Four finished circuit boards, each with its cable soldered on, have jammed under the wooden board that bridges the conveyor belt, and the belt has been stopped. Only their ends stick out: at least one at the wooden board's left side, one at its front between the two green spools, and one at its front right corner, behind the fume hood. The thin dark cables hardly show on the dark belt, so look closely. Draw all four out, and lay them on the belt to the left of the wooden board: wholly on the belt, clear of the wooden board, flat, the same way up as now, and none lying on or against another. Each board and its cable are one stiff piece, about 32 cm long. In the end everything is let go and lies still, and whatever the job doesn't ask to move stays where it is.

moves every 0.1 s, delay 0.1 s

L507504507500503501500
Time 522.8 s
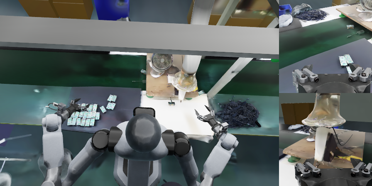C562 R619764364467528590594500534090e592764225 L403763372538558572589499454090e396733230

L514509513501506501500
L526517525501510501500e472483523
L534523533500512500500e463478536
L542528536499515499491
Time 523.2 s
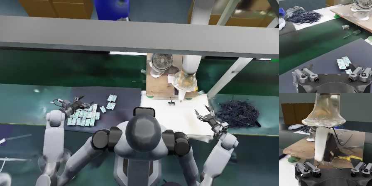C562 R619764364467528590594500534090e592764225 L411767380544557569584502445090e388730238

L543529538499515499491
L543529540500515499484
L542529540500515499488
L541530540499515500483
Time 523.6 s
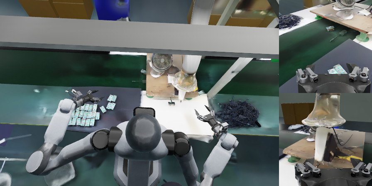C562 R619764364467528590594500534090e592764225 L430777396559556558569501428076e373723264

L540530540499515500488
L539531540499514500483
L537532540499514501488
L538533539499515501483
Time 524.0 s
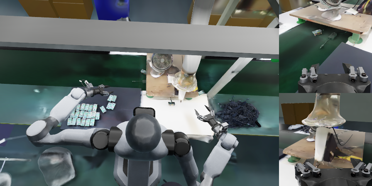C562 R619764364467528590594500534090e592764225 L446786411570555546554501416060e367712295

L537533541499514501488
L537534541499514501483
L537532542500514501488
L537530544500514501487
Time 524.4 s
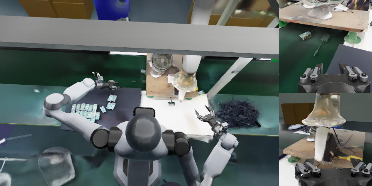C562 R619764364467528590594500534090e592764225 L466799428580555526531500405038e381707338

L537529545500514500492
L535528545501513500500
L532528543501512501500
L523520535501508501500
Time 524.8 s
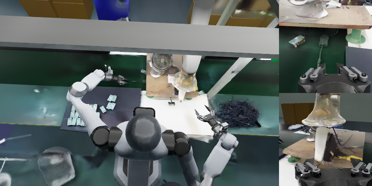C562 R619764364467528590594500534090e592764225 L482809441584554510512499401028e401716362

L514514529502504500500
L503507516
L499503508
L497499503
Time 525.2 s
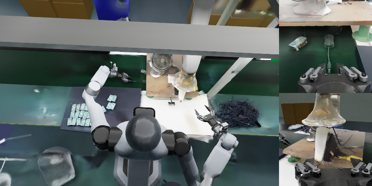C562 R619764364467528590594500534090e592764225 L490815451584554502502500400028e421729371

hold
hold
hold
L504506500
L508511500
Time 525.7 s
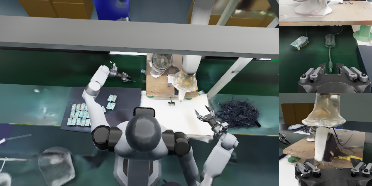C562 R619764364467528590594500534090e592764225 L490816452584554503503501400028e421730371

L511515500
L511514502
L507511501
L504507501
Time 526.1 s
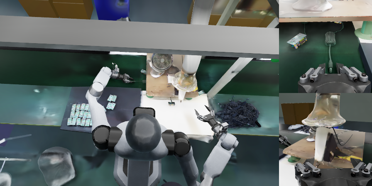C562 R619764364467528590594500534090e592764225 L494821452584554503503501400028e425734372

L501503501500500500473e508499503
L500502500500500501473e506497503
L497503498500501502484
L498501500500500501492
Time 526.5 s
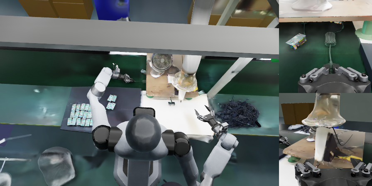C562 R619764364467528590594500534090e592764225 L495821452584554503503501400009e427734372

L498502500500500501492
L498501500500500501492
L498501500
L498501500
L498501500
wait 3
L500496500
L501491500
L494489500
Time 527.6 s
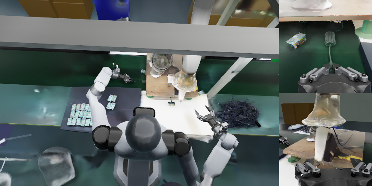C562 R619764364467528590594500534090e592764225 L494821452584555503503500400009e426733372

L489488501
L473491502500499499492
L460491504500498498492
L447493504501496498492
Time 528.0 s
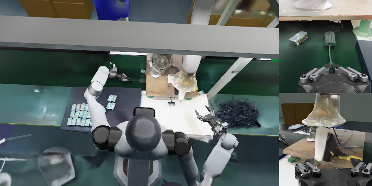C562 R619764364467528590594500534090e592764225 L485818452583555502503500400009e422731371

L443496503501494499492e481502491
L442497498500494499492
L442499494500494500492
L444499492501493500492
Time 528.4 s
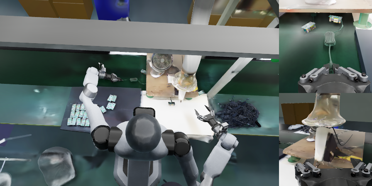C562 R619764364467528590594500534090e592764225 L464817452583555508509500400009e416733368

L448497489501494499492
L464496489500496498492
L476497492500496498492
L492496497
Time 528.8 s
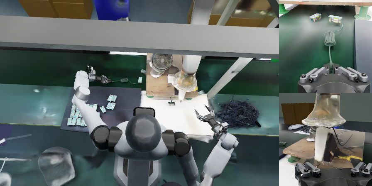C562 R619764364467528590594500534090e592764225 L441818448582555516519500402009e404731361

L502496500
L507496502
L505497502
L504497502
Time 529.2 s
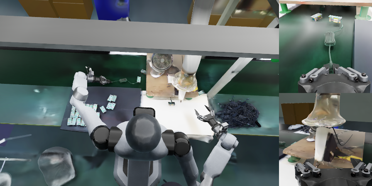C562 R619764364467528590594500534090e592764225 L439818447582555517521499402009e402731360

L504497502
L503497501
L502498501
L502499501
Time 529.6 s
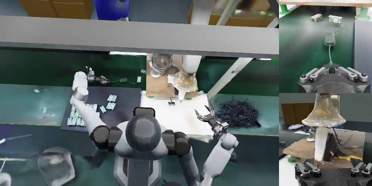C562 R619764364467528590594500534090e592764225 L439817447582554517520500402009e403731360

hold
hold
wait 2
R507508505499501500500 L494499501500496500492
R515515511498503500500 L489497502500492500492
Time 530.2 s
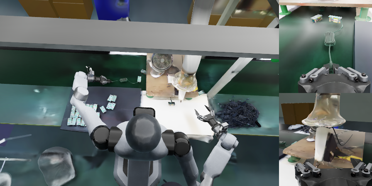C562 R620765364467528590594500534090e593764226 L440817448582554518521500402009e401730359

R521521516498504499500 L478497501500486500492
R523525518498505499500 L473496502500481499492
R525526519497505500500 L469498500499479499492
R524526518497504500500 L470499500499478499492
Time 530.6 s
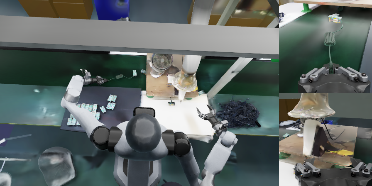C562 R628774370473531591596500528090e597766230 L429816451576553538544501410009e391722351

R525526518497505499496 L470499500500477499492
R525527519497505499500 L470500500500478499492e481481475
R524526519497504500495 L470501500499478499492e485484479
R525526519497505500500 L469502500499478500492
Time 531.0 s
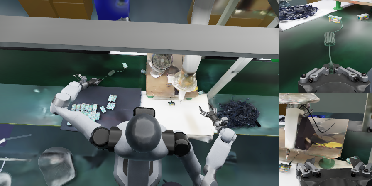C562 R639784377480535591598500521087e602767236 L414815453558552562572501431009e381715340

R526526518497505500500 L468501500499477500492
R524526518498504500500 L469500501500477499492
R525527519497505499500 L471501502500478499492
R525527519497505499500 L471504502499477499492
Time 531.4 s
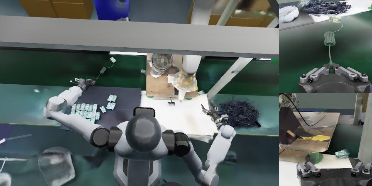C562 R649795385486539591599500515085e608769243 L399816455533553578592501460009e377712333

R522523517498504500495 L473506503500478499492
R520521514498504500495 L476509503499479500492
R511512508 L482512501498483500492
R503503503 L491510501499488500492
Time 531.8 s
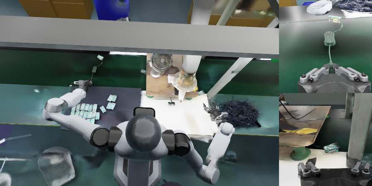C562 R657804391492542590600500509081e611771249 L386819457507554584600501492009e376712331

L494507500500492500492
L497506500500496500492
L499503500500498500522
L499501500500499500522
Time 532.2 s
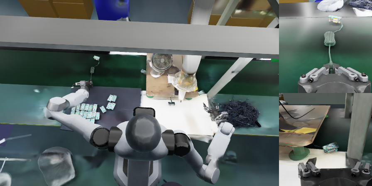C562 R658804391492542590600500509081e611771250 L384821457498554584600500502010e377713333

L500500500500500500518
L500501500500500500506e502497503
Le502497503
hold
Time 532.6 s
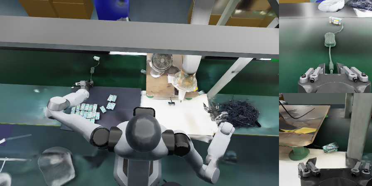C562 R658804391492542590600500509081e611771250 L384821457498554584600500503030e377713334

hold
hold
L502489498
L505478496500501500500
L524472498502503500500
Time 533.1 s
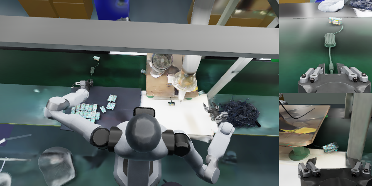C562 R658804391492542590600500509081e611771250 L384820457497554584600500503030e377712333

L540474500502505500500
L561487504502507499507
L567497508503508499507
L574506509502509499512
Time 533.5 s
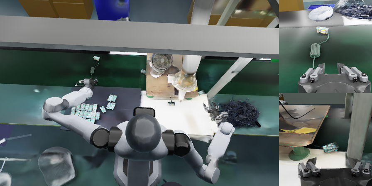C562 R658804391492542590600500509081e611771250 L401811457503551586600501496034e377709332

L571508509502508499509
L572507509502509499513e518511528
L571505509502509500509e519512527
R499505508500501500500 L569501509503508499513
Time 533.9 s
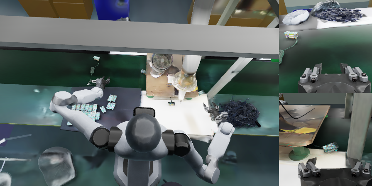C562 R658804391492542590600500509081e611772251 L429813461514548587599501483047e384712344

R497510515501502500500 L571499508503508498509
R494513520501502501500 L570499507502508499512
R494514521501503501500 L571498508503509499509
R494513523502503501500 L570498509503508499513
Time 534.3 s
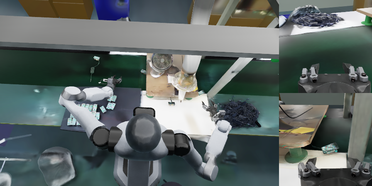C562 R657808398495541591600500506081e611774254 L458813464525544586596501472061e394715355

R493513523502503501500 L568501509502508499509
R494512523501503501500 L569501510503508499509
R494511523501503501500 L567502510503508499506
R494510522502503501500 L565502509502507499500
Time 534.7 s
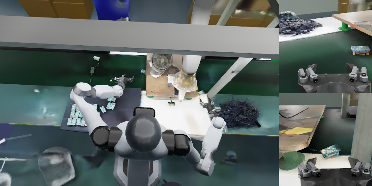C562 R656812407499539592600500501081e609779261 L487813468536541584592501461074e407719365

R493510521 L562501510502507499500e542507521
R496506512 L547501508502505499500e535503516
R499501504 L532501506502504500500
L512501503
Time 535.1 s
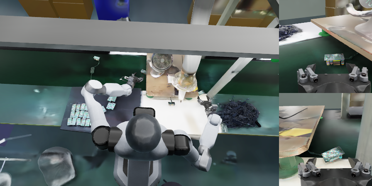C562 R654815414501537593600501499081e608782266 L509813471544538582588501453076e421722372

L503501500
L500501500
hold
R500502505 L503504504
R500503509 L506507508
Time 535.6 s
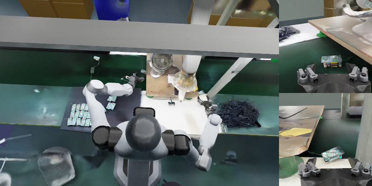C562 R654815414501538593600501499081e608782266 L511813471544537582588501452076e424723373

R499504511 L507508510500501500500
R500504512 L507506511
R500503512 L506505512e517499506
R500503511 L507504511500501499500e518497506
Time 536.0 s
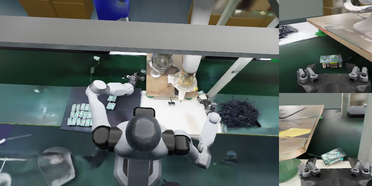C562 R654817418501538593600501499081e608783271 L514816475545538581587501451076e428726374

R500502510 L505503510
R500502506 L500502508
R500501506 L502502505
R500501507 L504502504
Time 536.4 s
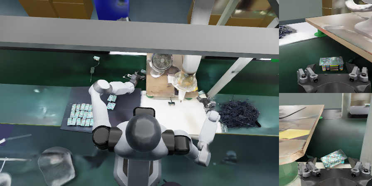C562 R654817422501537593600501499081e609783274 L516817478546537581587500450076e433726376

R500500508 L504501505
R498501503500497499500 L503500503500500500460e508496503
R496501498500494500500 L501500501500500500460e507494503
R496501496500493500500 L500499501500500501460
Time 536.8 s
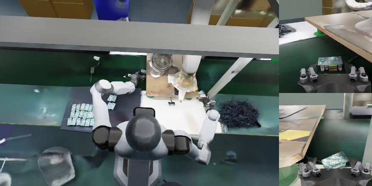C562 R653817424498537593600501502081e610782276 L517818479546537581587500450063e435726376

R496501496500492500500 L500498501500500500460
R496501496500492500500 L501498501500500500460
R498501496499493500500 L501499501500500500460
R497501497499492500500 L500499501
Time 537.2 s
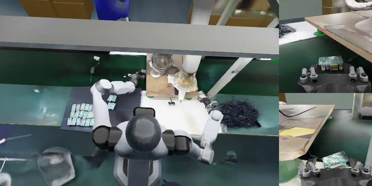C562 R651818422488537592599500513080e614779277 L517818480546538580587500450060e436725377

R498500498500494500500
R499501497500495500494
R496501496500493500494
R497500497500492500495
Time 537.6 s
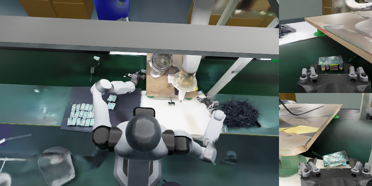C562 R650818421479537590597500523078e617777279 L517818480546538581587500450060e436725377

R497501497500492501500 Le504496502
R499501498500495501500 Le505496502
R500502498499495500500
R497501497500492500500
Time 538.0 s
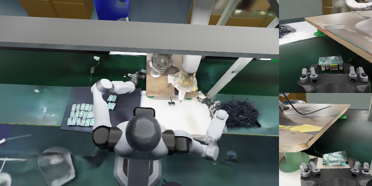C562 R648818420470537588595501532075e620774282 L517818480546538580587500450060e437724377

R499500497500493500500
R500501498
hold
hold
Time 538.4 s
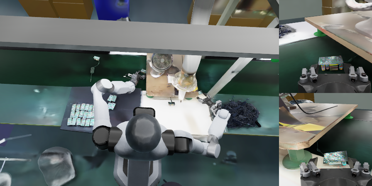C562 R648818420464537585592501539075e622772285 L517818480546538580587500450060e437724377

hold
hold
R501502504500502500500 L492498499
R503504508500504500500 L483497498
R500504509500503500500 L463496496
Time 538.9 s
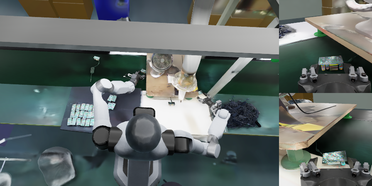C562 R648818420465537586593500538075e622772285 L517817480546537580587500450060e436723377

R498503508500502500500 L451495494500499500490
R499501505500501500460 L441497494500497501490
R498501502500500500460 L441499492500497501490
R499501501500500500460 L441500491499497500490
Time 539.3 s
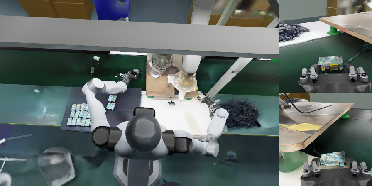C562 R648819423468538587594500535062e621774286 L495815478544537582588501453060e422719373

R500501500500500500460 L439501492499496500490
R500501500500500500460 L439500494500495500490e464499480
R500501500500500501460 L440501493500495500490e465501478
L440502493499494500490
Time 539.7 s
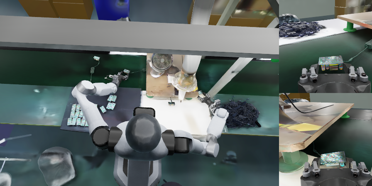C562 R648819423467538587594500535060e621774287 L469815476539537584591501458060e408716366

L442501493500493500490
L455501495500494500490
L467502495500496500490
L485500497
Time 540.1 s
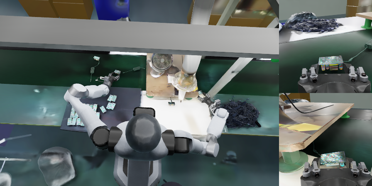C562 R648819423467537587594501535060e621774287 L448815474531537587594501466060e399716360

L494501498
hold
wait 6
R500496500 L494500498500496500490
R500491500 L487499496500491500490
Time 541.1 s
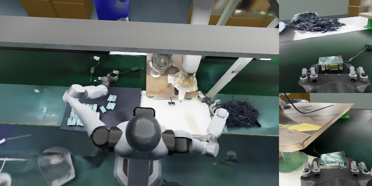C562 R648819423467537587594501535060e621774286 L445816474529537588595501468060e398715359

R502492497500503499490 L481498492500485499490
R504493495501507499490 L477498489500481499490
R507493489501512500490 L479500487499480500490
R510492483501516500490 L482499488499479500490e501506501
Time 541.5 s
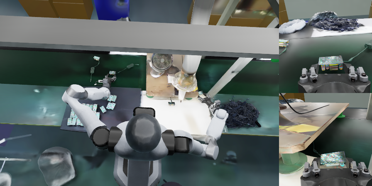C562 R650818421475538589596501527060e619775281 L436815471508537593600501491060e397715358

R514488473502518499490 L486498489500479499490e504510503
R516485466502519499490 L486500488500479499490
R513486461501518499490 L486502488500479499490
R508486459501516499490 L487501490500479499490
